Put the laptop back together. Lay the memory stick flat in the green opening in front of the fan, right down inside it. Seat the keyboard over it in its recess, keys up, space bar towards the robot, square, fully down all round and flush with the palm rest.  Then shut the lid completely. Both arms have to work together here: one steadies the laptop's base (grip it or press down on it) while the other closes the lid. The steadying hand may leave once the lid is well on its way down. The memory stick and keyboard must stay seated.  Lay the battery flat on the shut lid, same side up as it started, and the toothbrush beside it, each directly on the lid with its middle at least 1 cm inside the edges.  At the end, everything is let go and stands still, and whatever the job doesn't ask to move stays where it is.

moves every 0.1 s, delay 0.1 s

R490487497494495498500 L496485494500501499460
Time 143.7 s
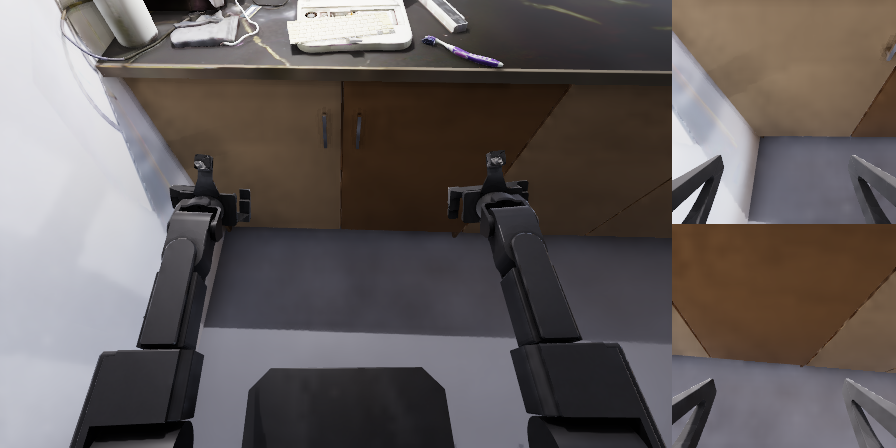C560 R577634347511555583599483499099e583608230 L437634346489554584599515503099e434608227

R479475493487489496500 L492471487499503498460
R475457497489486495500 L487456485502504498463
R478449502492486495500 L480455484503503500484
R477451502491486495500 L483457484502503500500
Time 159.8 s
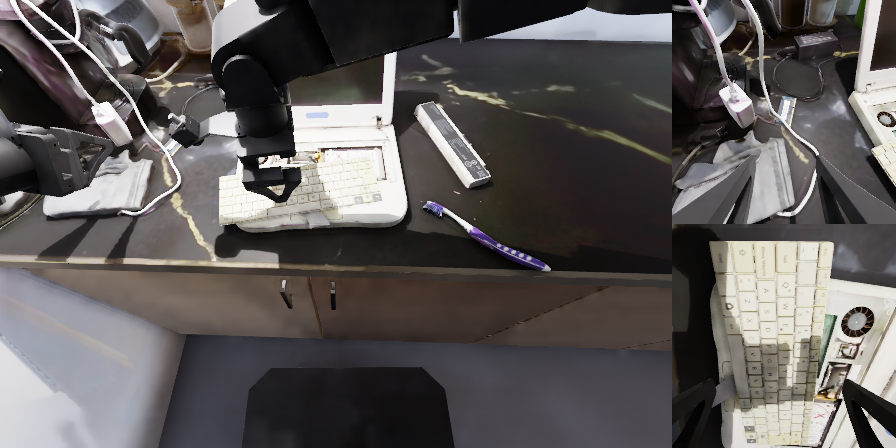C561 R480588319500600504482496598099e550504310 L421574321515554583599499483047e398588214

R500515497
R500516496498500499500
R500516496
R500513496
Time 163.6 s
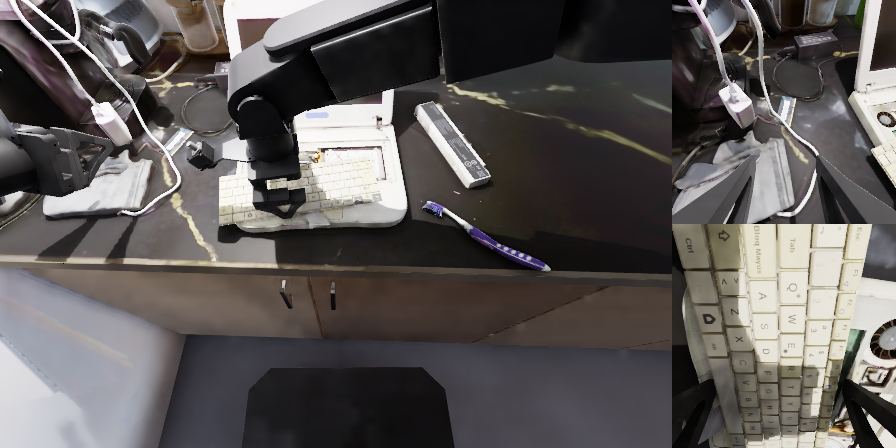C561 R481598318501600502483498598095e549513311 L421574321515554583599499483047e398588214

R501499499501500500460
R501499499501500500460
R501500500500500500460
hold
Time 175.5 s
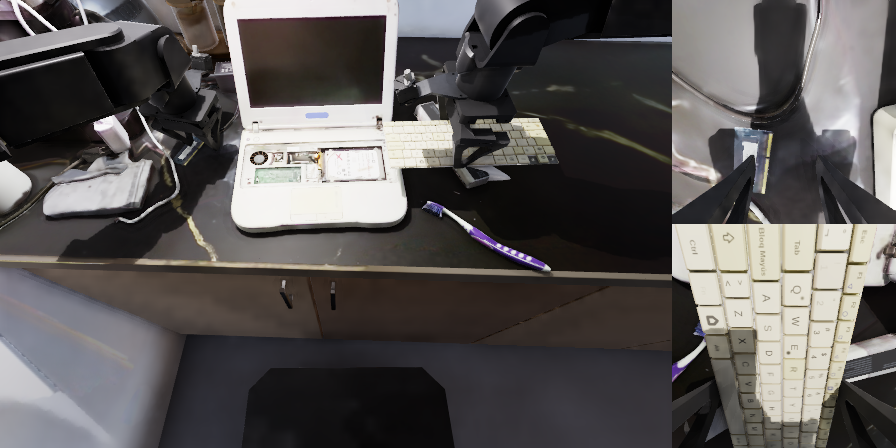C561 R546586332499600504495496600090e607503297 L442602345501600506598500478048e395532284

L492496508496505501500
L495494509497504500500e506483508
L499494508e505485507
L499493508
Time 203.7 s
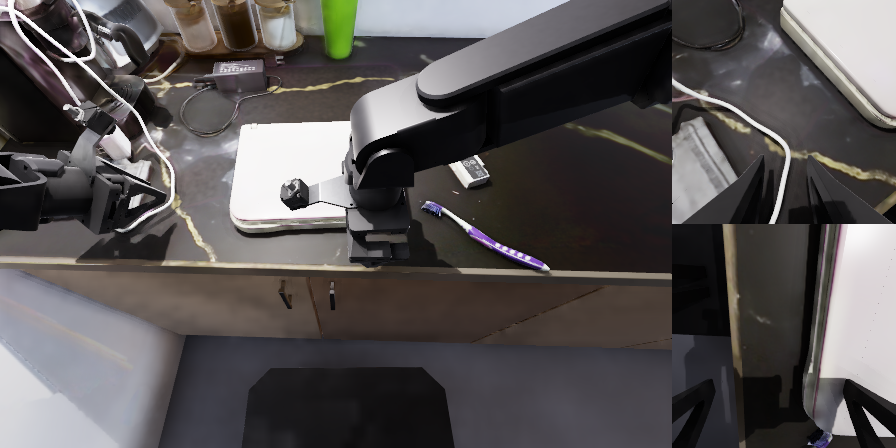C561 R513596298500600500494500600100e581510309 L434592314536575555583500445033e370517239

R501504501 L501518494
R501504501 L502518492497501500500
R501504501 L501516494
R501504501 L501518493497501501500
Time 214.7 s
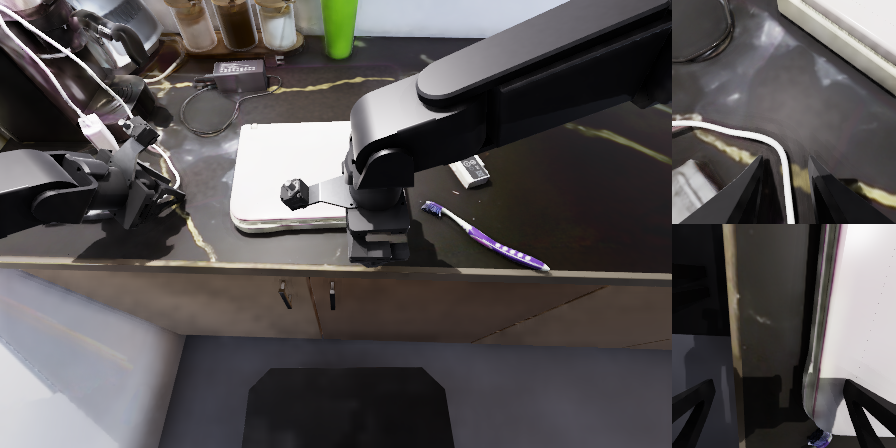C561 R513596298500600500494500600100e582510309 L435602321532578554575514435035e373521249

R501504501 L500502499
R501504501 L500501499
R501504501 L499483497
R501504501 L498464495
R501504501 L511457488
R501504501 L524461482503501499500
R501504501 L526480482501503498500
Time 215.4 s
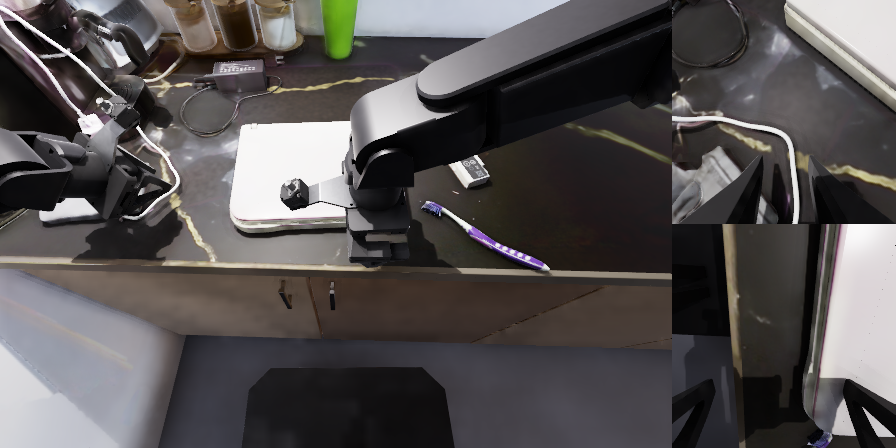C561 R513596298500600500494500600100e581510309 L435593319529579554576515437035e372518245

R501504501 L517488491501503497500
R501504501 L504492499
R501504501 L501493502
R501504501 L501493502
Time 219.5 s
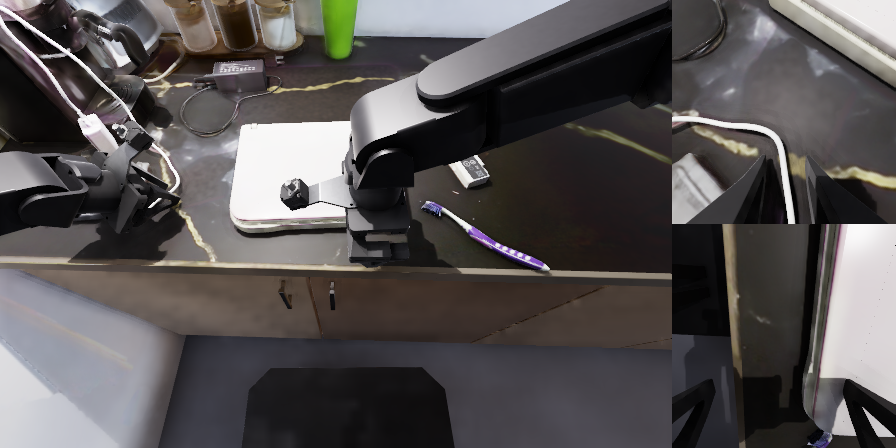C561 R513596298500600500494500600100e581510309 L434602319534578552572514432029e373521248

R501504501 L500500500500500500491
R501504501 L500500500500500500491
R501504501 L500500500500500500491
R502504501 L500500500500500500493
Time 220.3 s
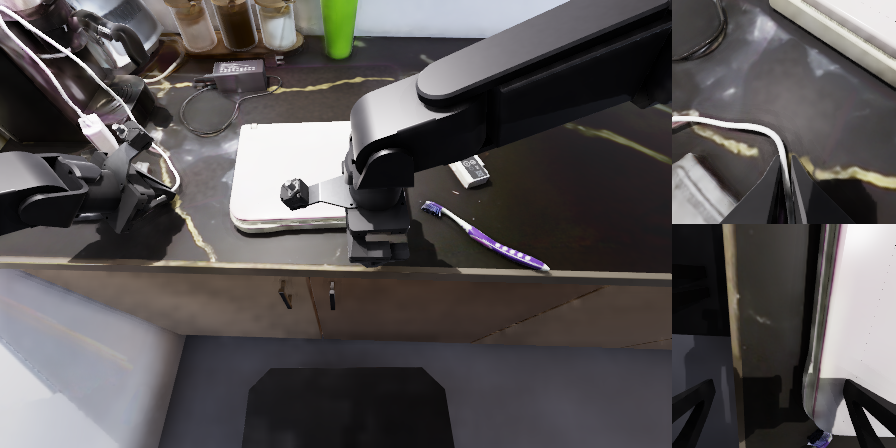C561 R513596298500600500494500600100e581510309 L434602319534578552572514432008e373521248

R501504501 L500499500500500499506
R501504501
R501504501
R501504501
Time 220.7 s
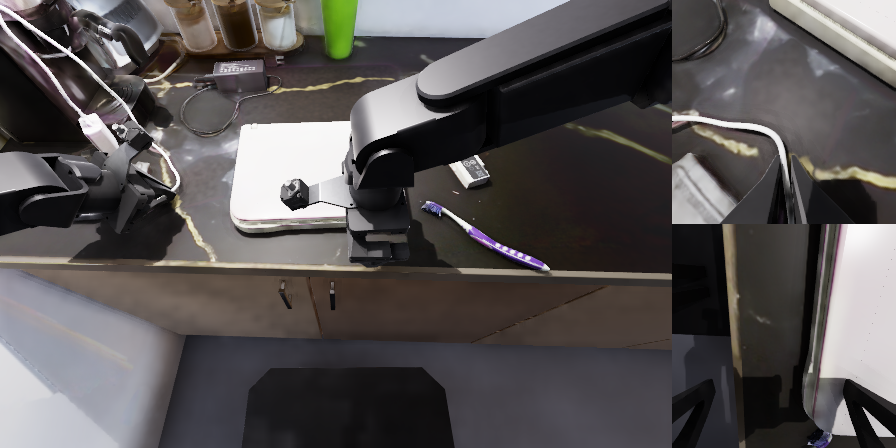C561 R513596298500600500494500600100e581510309 L434602319534578553572514432008e373521248

R501504501
R501504501
R501504501 L501499498
R501503501 L502499496
R501504501 L505500493
R501504501 L507500492
R501504501 L507500492
R501504501 L507500492
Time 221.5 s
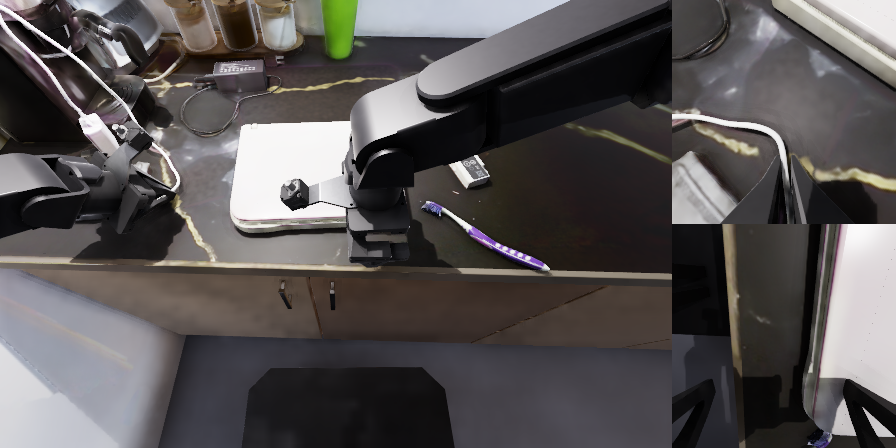C561 R513596298500600500494500600100e581510309 L434602319533578554573515433008e373521248

R501504501 L507500492
R501503501 L507500492
R501504501 L507500492
R501504501 L507500493
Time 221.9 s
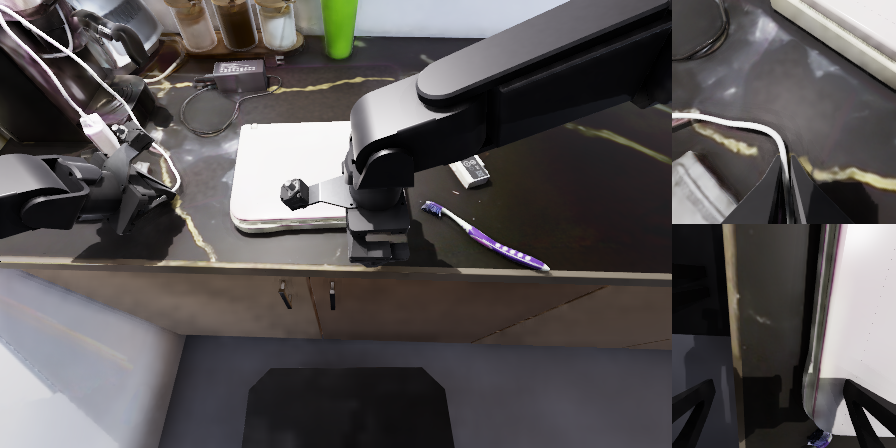C561 R513596298500600500494500600100e581510309 L434601319534577554573515433007e373521248

R501504501 L504501495
R501504501 L502501497
R501504501 L501501498
R501504501 L501501498
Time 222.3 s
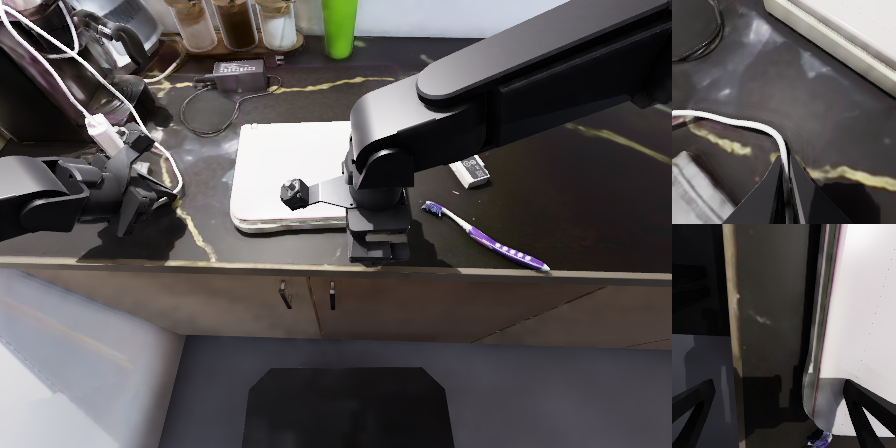C561 R513596298500600500494500600100e581510309 L435601318534577553572514432007e372521247

R501504501 L500501499
R501504501
R501504501 L500501499499500500506
R501504501
R501504501 L501501499499502500500
R501504501 L502501498500505500500
R501504501 L502501498500507500500
R501504501 L502502499499508500500
R501504501 L501502501499505500500
R501504501 L500502502
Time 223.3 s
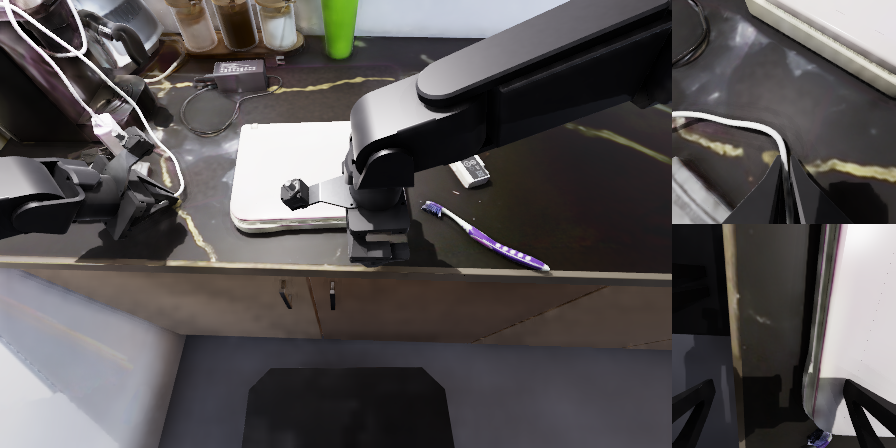C561 R513596298500600500494500600100e581510309 L436601316539577550567514427007e372520247

R501504501 L500502502
R501504501 L501502502
R501504501 L501502502
R501504501 L501502502
R501504501 L500502502
R501504501 L500502502
R501504501 L500502502
R501504501 L500501502
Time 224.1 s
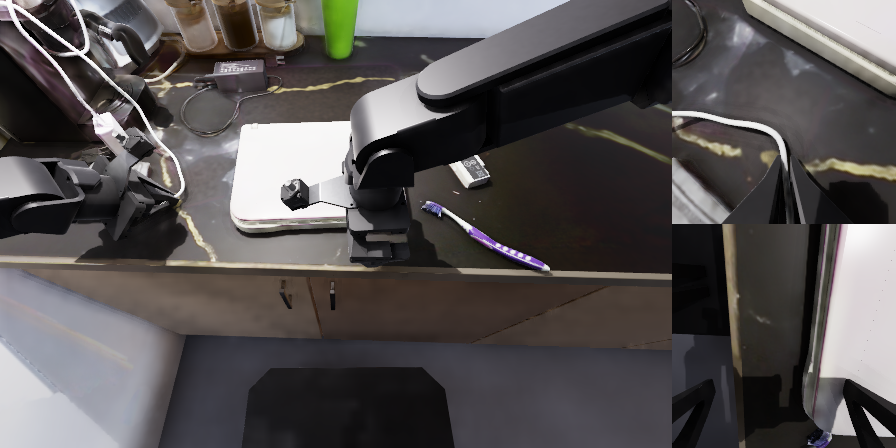C561 R513596298500600500494500600100e581510309 L437601316539577550566514427007e372520247

R501504501 L500501503
R501503501 L499499506
R501504501 L499497507501500500506
R501504501 L499497506
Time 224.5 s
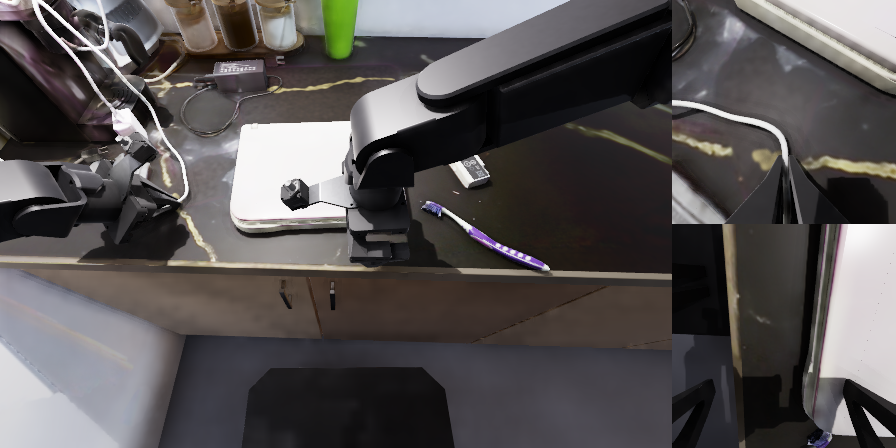C561 R513596298500600500494500600100e581510309 L437603315540578548565512425005e372520247

R501503501 L498497506
R501504501 L498498505
R501504501 L498498505
R501504501 L498498505
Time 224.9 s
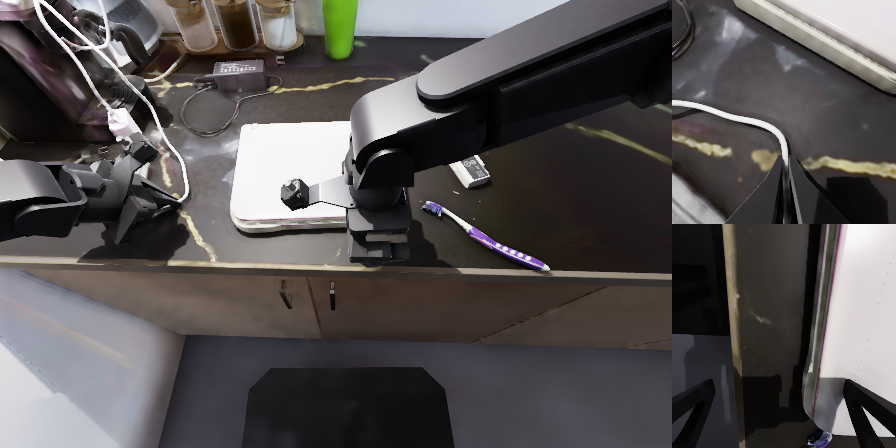C561 R513596298500600500494500600100e581510309 L437603315540578548565512425005e372520247

R501503501 L498498505
R501504501 L498498505
R501504501 L496498507501498501500
R501504501 L495498509501497501500
R501504501 L493498510501496500500
R501504501 L492498511502495500500
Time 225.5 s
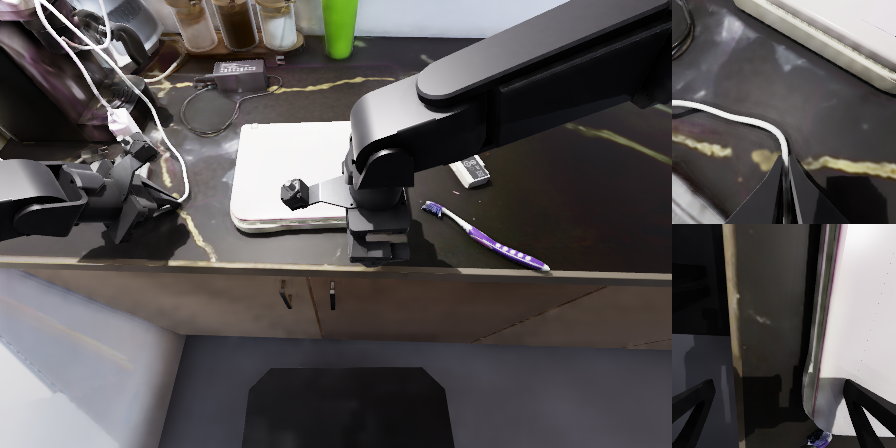C561 R513596298500600500494500600100e581510309 L437603315540579547565512425005e372520247

R501504501 L490498512502495501500
R501504501 L490498512502495501500
R501503501 L491497510502495501500
R501504501 L491497510501496501500
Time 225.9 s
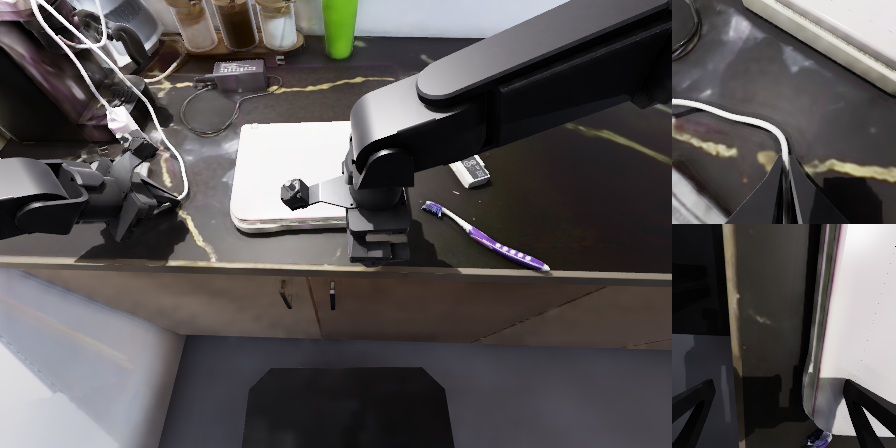C561 R513596298500600500494500600100e581510309 L436603316539578549567512427005e372520248

R501504501 L493497508501497500500
R501504501 L493498508502497501500
R501504501 L492498507502497501500
R501503501 L493497507502497501500
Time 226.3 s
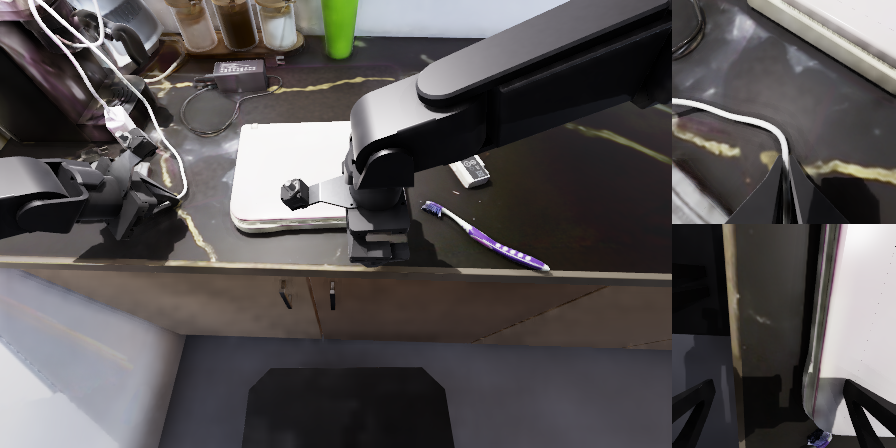C561 R513596298500600500494500600100e581510309 L436603317538578549568512428005e372520248

R501503501 L492497508501497501500
R501504501 L493497508502497501500
R501504501 L491497508502496501500
R501504501 L489497508502495501500
R501504501 L487497508502495501500
R501503501 L489497506501495500500
R501504501 L489497505501495500500
R501504501 L490498505501496501500
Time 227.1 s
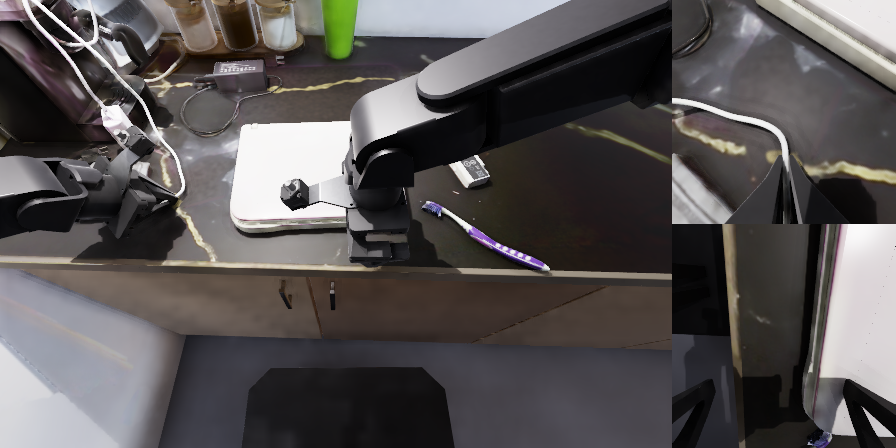C561 R513596298500600500494500600100e581510309 L435603317537578550570512429005e372520248

R501504501 L491498505501497501500
R501504501 L491497505502497501500
R501504501 L491497505502497501500
R501504501 L491498504501497501500
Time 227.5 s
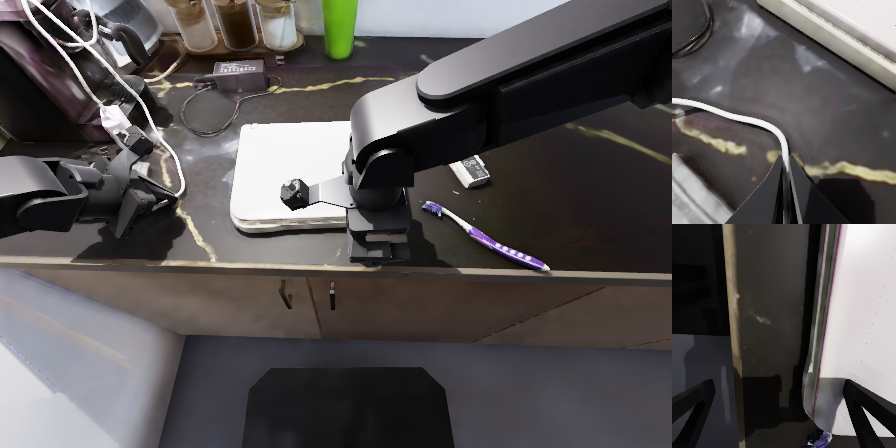C561 R513596298500600500494500600100e581510309 L435603318537578550571512430005e372520248

R501504501 L495498501
R501504501 L496498502
R501504501 L499498502
R501504501 L500498502
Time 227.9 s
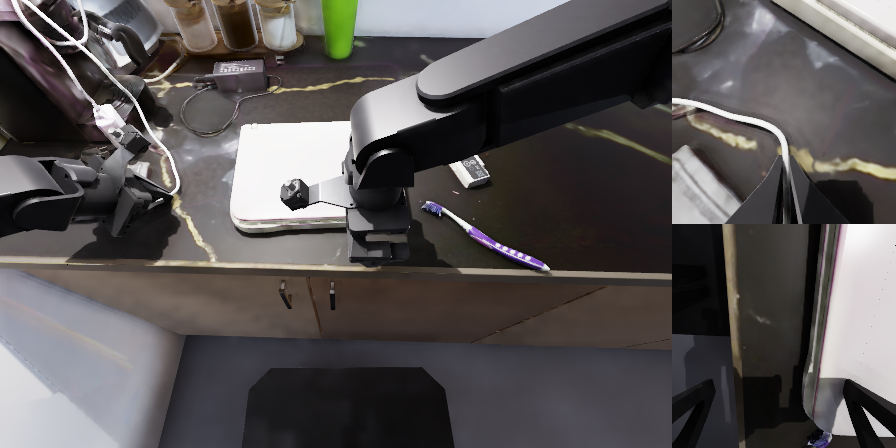C561 R513596298500600500494500600100e581510309 L433603318535578551572513431005e372520247

R501504501 L500498501
R501504501
R501503501
R501504501
R501504501
R501504501 L501500500500500500532
R501503501 L501500500500500500532
R501504501 L501500499500500500521
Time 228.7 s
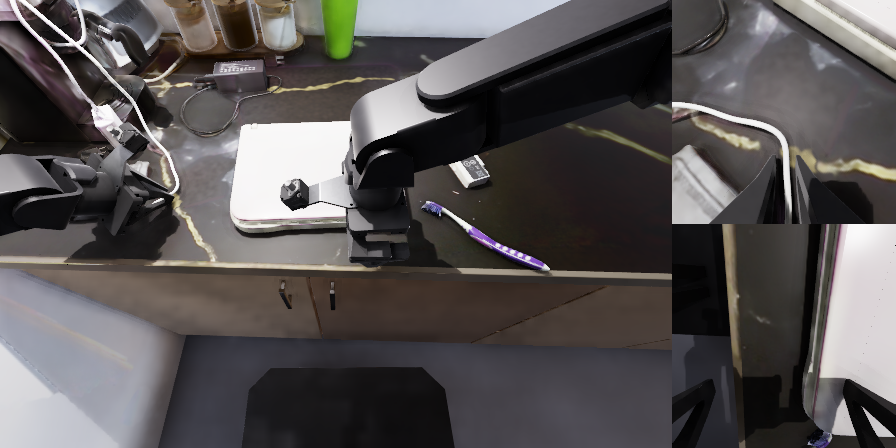C561 R513596298500600500494500600100e581510309 L433602319535578552572513432024e372520247

R501504501
R501504501 L501501499
R501504501 L502501499
R501504501 L502501499
R501503501 L502500499
R501503501
R501504501 L500482497
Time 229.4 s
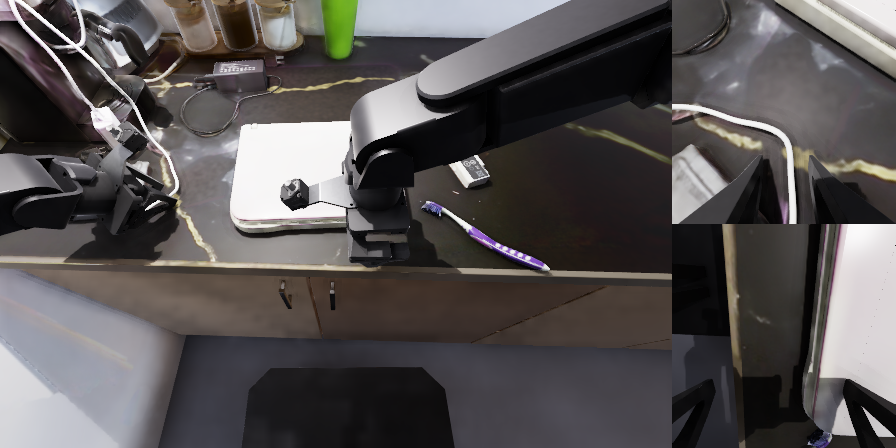C561 R513596298500600500494500600100e582510309 L432602319534578552572514432035e372520246

R501504501 L498464495
R501504501 L514455485
R502504501 L533458476503502498500
R502503501 L536477476500505497500
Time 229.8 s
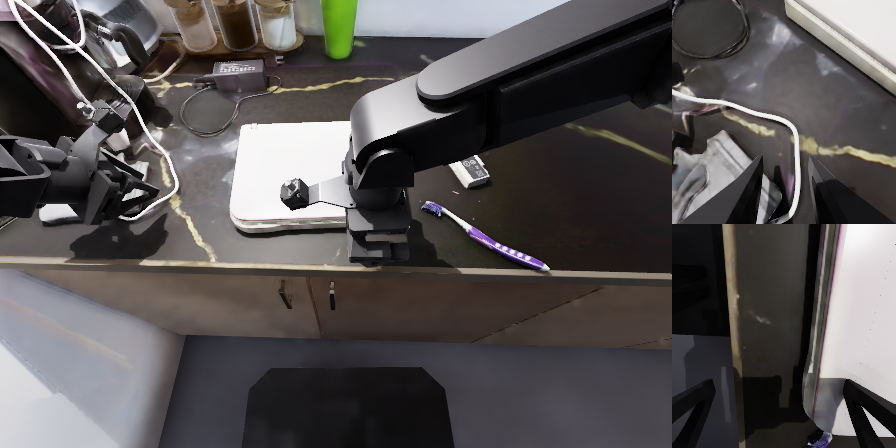C561 R513596298500600500494500600100e581510309 L432592316531579553574514435035e371516241

R501504501 L521487489501505498500
R501504501 L503494501
R501504501 L500495503
R502503501 L500495503
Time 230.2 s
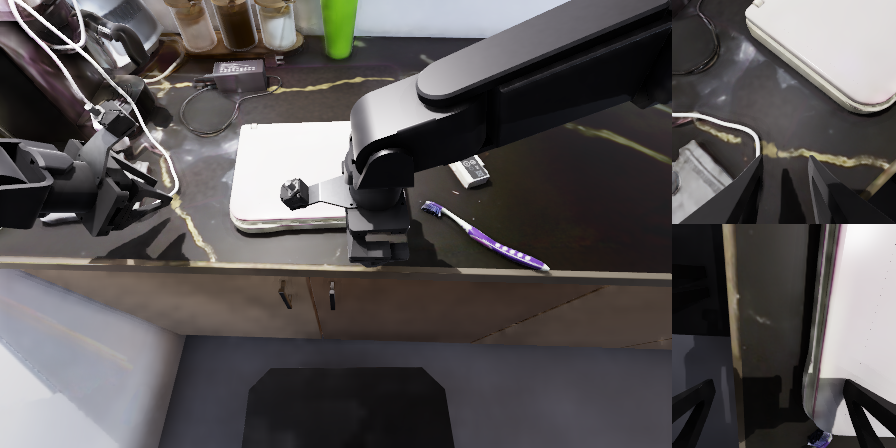C561 R513596298500600500494500600100e581510309 L439589311535579550572512431035e370516240

R501504501 L500495503
R501504501 L500497502
R501503501
R501504501
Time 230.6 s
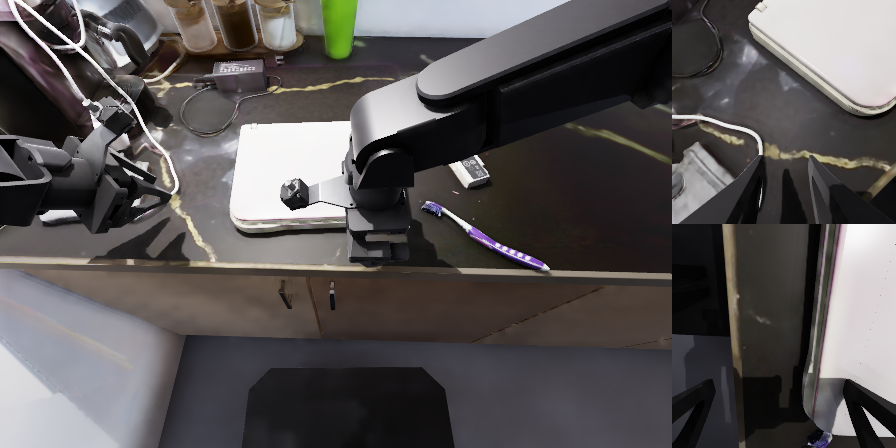C561 R513596298500600500494500600100e582510309 L439588311535578551572513432035e370516240

R501503501
R501504501
R502504501
R502504501
R502487501500502500472
R501470501500501500472
R509472513500509501484
R517480528503516502500
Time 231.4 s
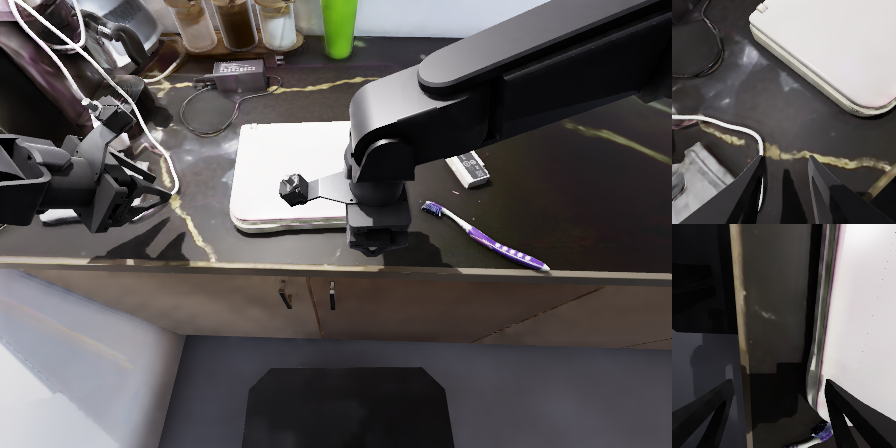C561 R513592298501600498498502600070e583509308 L439588311535578551572513432035e370516240

R526493531502520501500
R526496532501521500500
R524495533501521500500
R524495534501521500500
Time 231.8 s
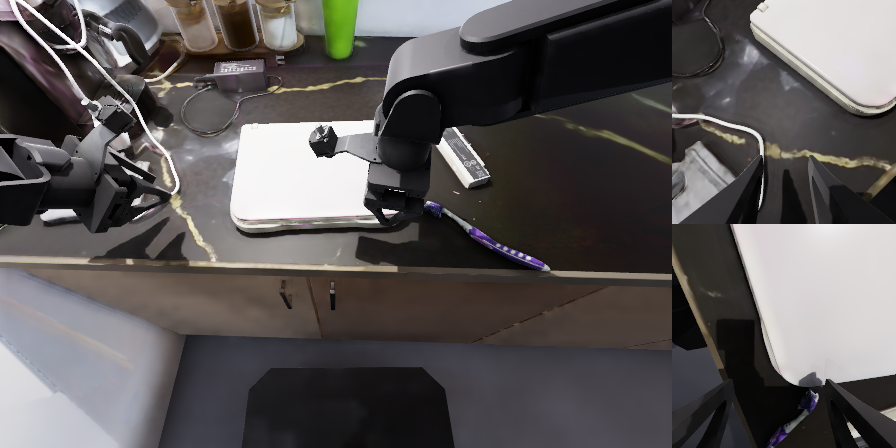C561 R522590308500600499522501597070e592507305 L439588311535578551572513432035e370516240

R524494533501521500500
R525494534501521501500
R524495533501521501500
R525495534502522500500e512495493
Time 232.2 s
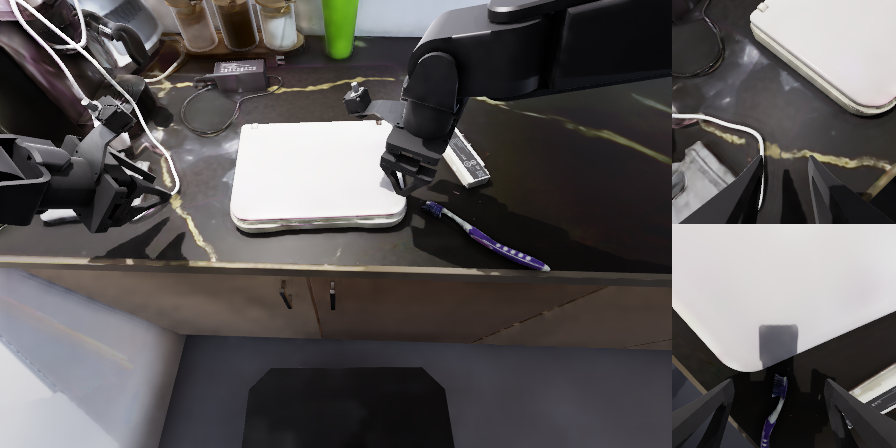C561 R530589320501600499548500588070e598507302 L439588311535578551572513432035e370516240

R524495533501521500500e510494494
R525495533501521500500
R527493536502522500500
R527493535502522501500
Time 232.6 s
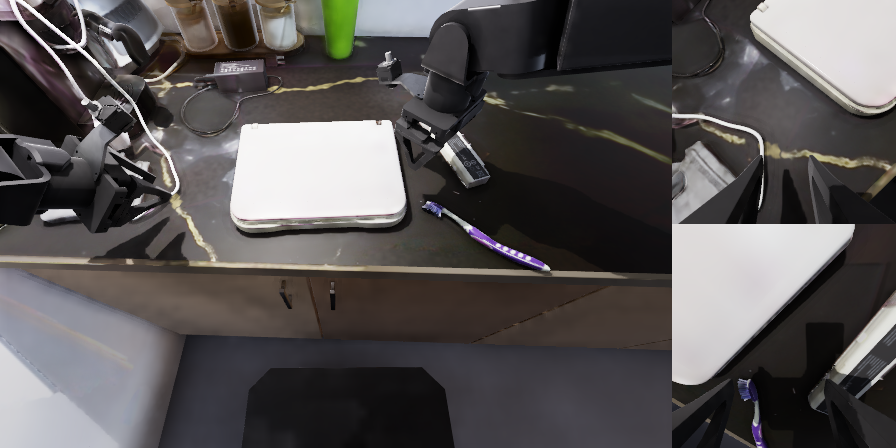C561 R538590331501600499571500571070e601507301 L439588311535578551572513432035e370516240

R525493534502521501500
R526494533502521501500
R525497531501521501500
R523499527500519501500
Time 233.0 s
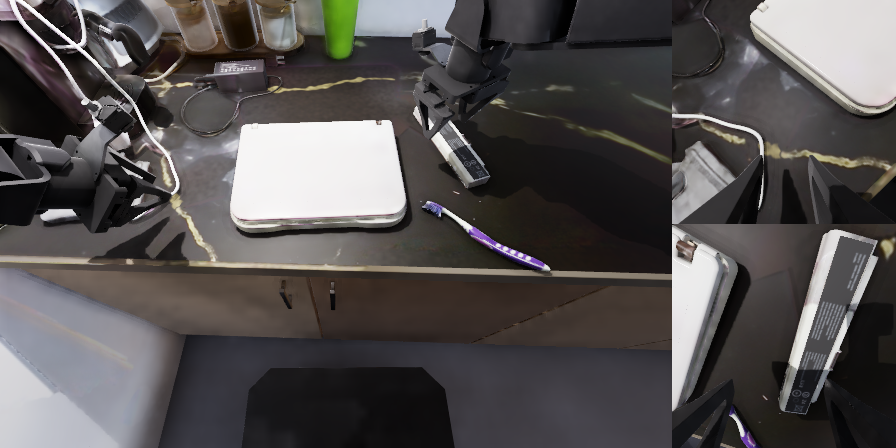C561 R547588344501600501587499549070e603507300 L439588311535578551572513432035e370516240

R517501518500514500500
R510508509500508500500
R503512504500503501500
R501515501
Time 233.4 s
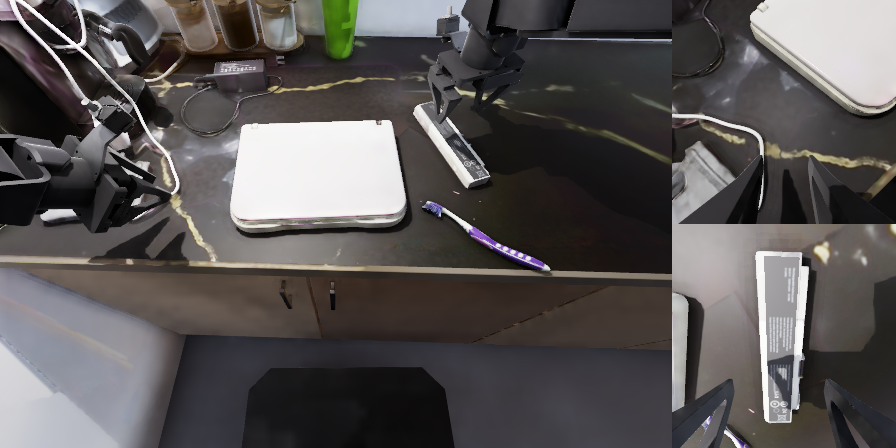C561 R553589350501600501594498534070e603508300 L439588311535578551572513432035e370516240

R501512502499502501500
R500509502
R500508502
R500508501
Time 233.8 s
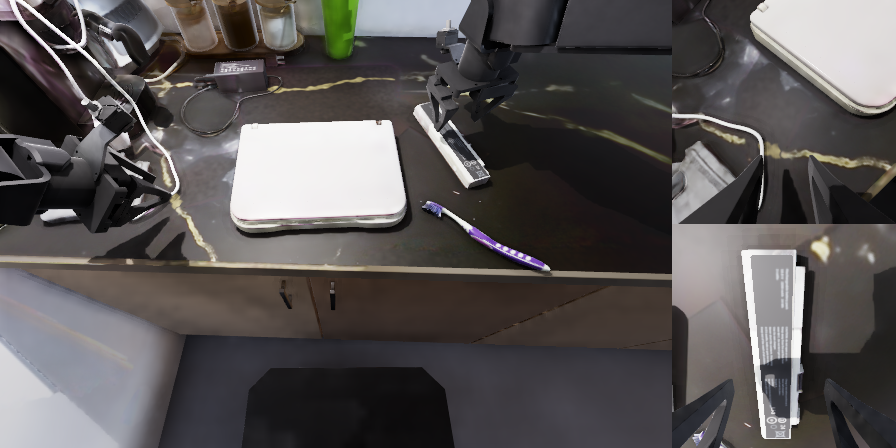C561 R554594351501600500595499532070e602511301 L439588311535578551572513432035e370516240

R500507501500501500500
R501507502
R500505501
R500503500
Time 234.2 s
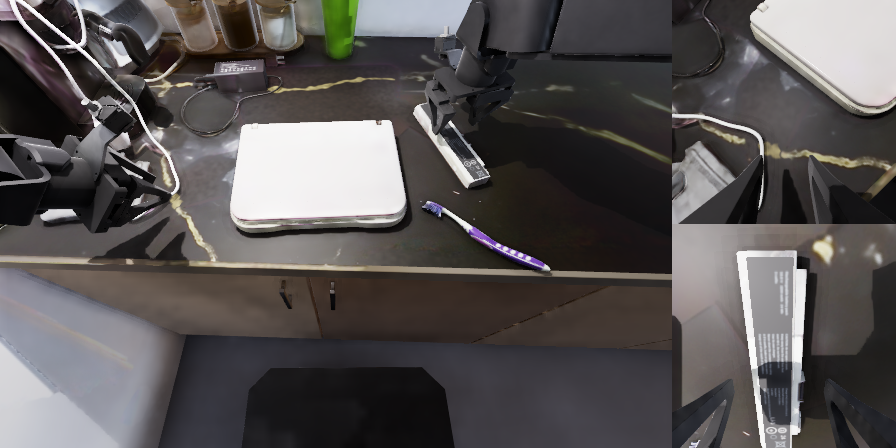C561 R554596352501600500595499532070e602513301 L439588311535578551572513432035e370516240

hold
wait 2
R499505500
R498509500
R498511499
